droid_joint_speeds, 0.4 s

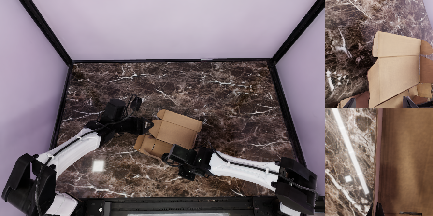R joints 70 114 77 -42 -1 -4, 160 -28 31, 5 18 -98, 94 -35 -2, 3. L joints -28 97 55 -7 31 -25, 330 127 116, 26 -72 -64, -36 -69 63, 51. Camera 40 58 908, 42 0 -91, -1 -100 -1

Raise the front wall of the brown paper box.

[0.00, 0.00, 0.00, 0.00, 0.00, 0.00, 0.98, 0.00, 0.00, 0.01, 0.00, 0.00, 0.00, 0.43]
